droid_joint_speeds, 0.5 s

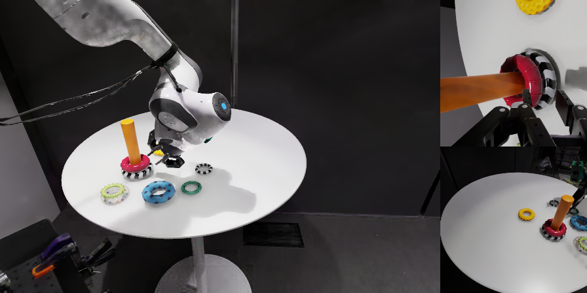R joints 13 25 -15 -121 61 112 119, 507 159 80, -15 74 -65, 25 -61 -75, 34. Camera 170 -488 518, 60 62 -50, 71 -70 -1

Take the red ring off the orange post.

[0.03, -0.05, -0.01, -0.05, -0.01, 0.02, 0.19, 0.62]
